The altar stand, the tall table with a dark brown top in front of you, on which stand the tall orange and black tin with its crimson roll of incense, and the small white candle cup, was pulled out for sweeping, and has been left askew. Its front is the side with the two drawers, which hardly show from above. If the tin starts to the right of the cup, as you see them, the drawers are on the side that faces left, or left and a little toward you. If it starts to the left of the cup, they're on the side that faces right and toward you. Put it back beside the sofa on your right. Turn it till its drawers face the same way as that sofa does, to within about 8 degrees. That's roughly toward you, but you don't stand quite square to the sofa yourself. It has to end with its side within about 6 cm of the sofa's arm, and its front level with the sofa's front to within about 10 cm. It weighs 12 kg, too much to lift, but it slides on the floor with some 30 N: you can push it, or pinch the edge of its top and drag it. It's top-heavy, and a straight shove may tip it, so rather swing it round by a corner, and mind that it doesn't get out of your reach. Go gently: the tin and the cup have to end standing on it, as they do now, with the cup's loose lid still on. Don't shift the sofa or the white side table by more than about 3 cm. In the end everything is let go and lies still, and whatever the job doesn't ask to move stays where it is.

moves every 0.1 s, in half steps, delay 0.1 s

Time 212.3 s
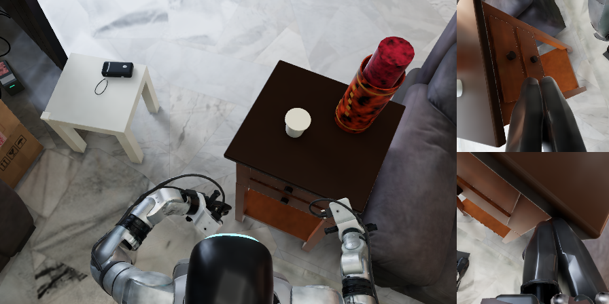C567 R578766321519568570588457518000e563719247 L501753319575566506447565445000e439716282

R492478508508498499500
R489470500508498499500
R489468496506498499500
R494472492
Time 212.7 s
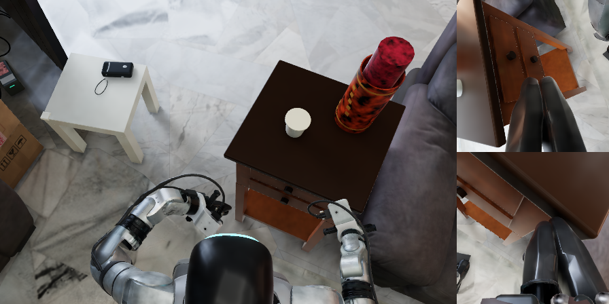C567 R576764320518567572588457518000e563719245 L501753319575566506447565445000e439716282

R494474492
R495476493
R497480497
R498482496
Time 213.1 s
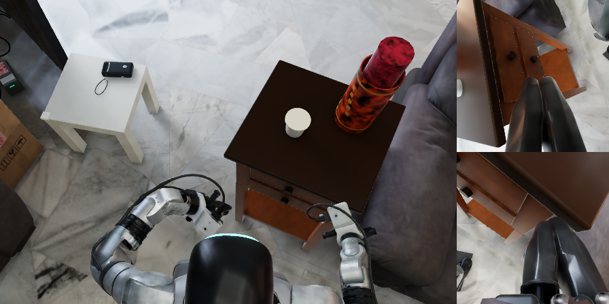C567 R575761317518567572588457518000e563718242 L501753319575566506447565445000e439716282

R498484495
R498484495
R498484496
R499486498
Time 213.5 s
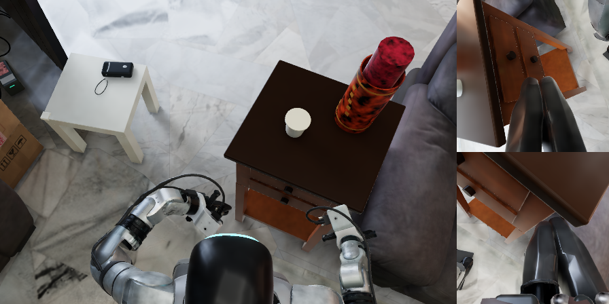C567 R574759315518567572588457518000e563717240 L501753319575566506447565445000e439716282

R499486498
R499488498
R498488496
R498488496
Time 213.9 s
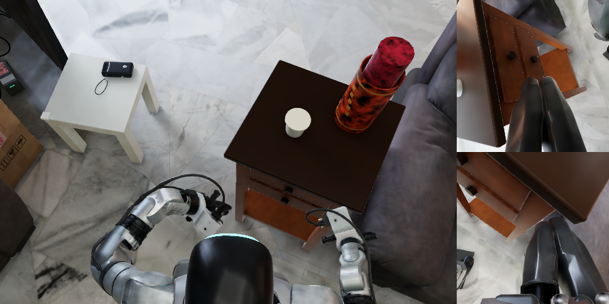C567 R574758314518567572588457518000e563716238 L501753319575566506447565445000e439716282

R498488496
R499488498
R499488498
R498488496
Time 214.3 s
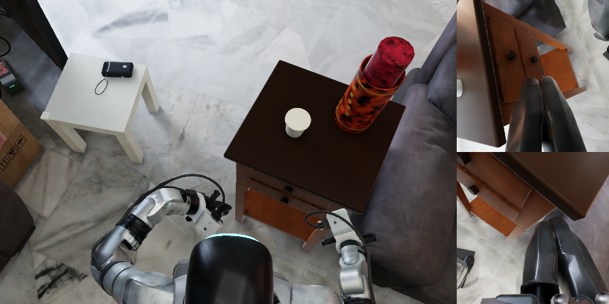C567 R573757313518567572588457518000e563716237 L501753319575566506447565445000e439716282

R498488496
R499488498
R501492502
R502494504
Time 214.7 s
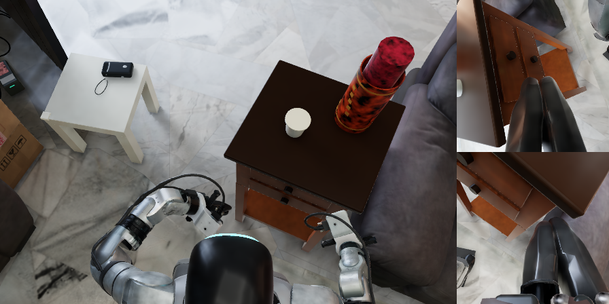C567 R573756311518566573588457518000e563715235 L501753319575566506447565445000e439716282

R502496504
R502496504
R502496504
R499496503
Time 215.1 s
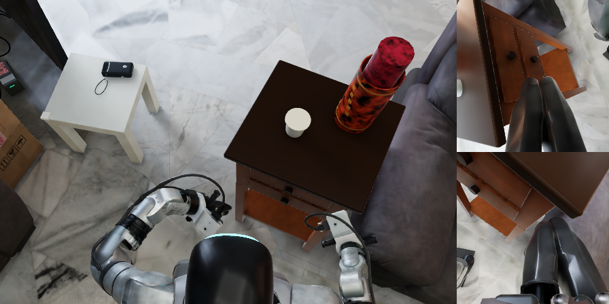C567 R573756311519566573588456517000e563715235 L501753319575566506447565445000e439716282

R499496503
hold
hold
hold
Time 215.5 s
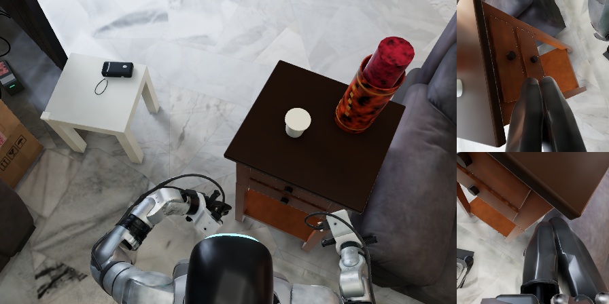C567 R573755312519566573588456517000e563715235 L501753319575566506447565445000e438716282

R498500490500500500540 L489502500498500501540
R496500482500500500540 L477504503498500501540
R497500477500500500540 L471504504500500500540
R497498479502500499540 L474502505500500500540
R498496481502500499534 L477502503499500498533
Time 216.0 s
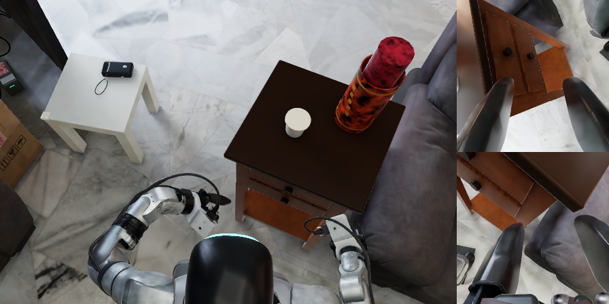C567 R572755308519567572588456518052e562714233 L497754320574567506446564445052e437715282

R499496483502502499518 L479504503499500498517
R500496485502502499505 L480502504501498497505
R500498485 L482502504
R501498487 L484502503
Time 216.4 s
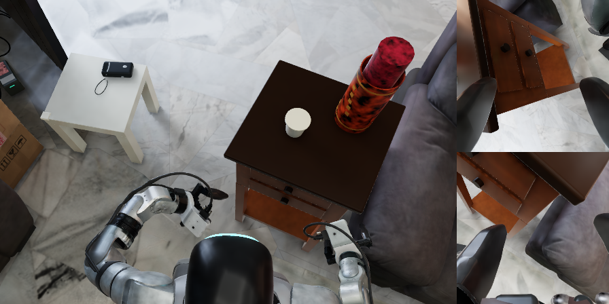C567 R572755306519566572588456517077e562712230 L494755320574567506446564445077e436714282

R501498488 L485504500
R500498491 L487504499
R500500491 L487504499
R502500490 L487502499
